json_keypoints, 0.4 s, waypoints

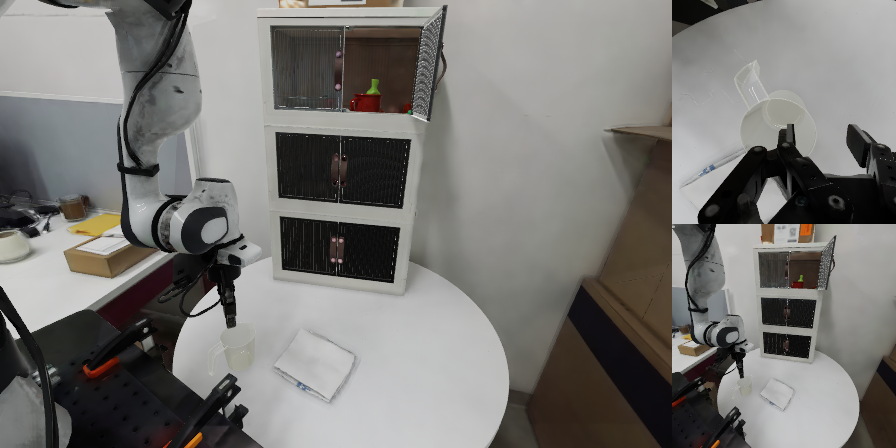R 405 136 112, -5 -5 -100, 55 83 -7, 53. Camera 22 -378 624, 80 46 -40, 51 -86 3
{"arm": {"points": [410.6, 141.9, 231.9, 384.5, 105.5, 114.8, 424.7, 165.7, 109.7]}}

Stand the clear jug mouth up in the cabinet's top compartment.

{"arm": {"points": [413.4, 134.4, 194.0, 389.1, 95.4, 77.5, 426.3, 157.0, 71.5]}}
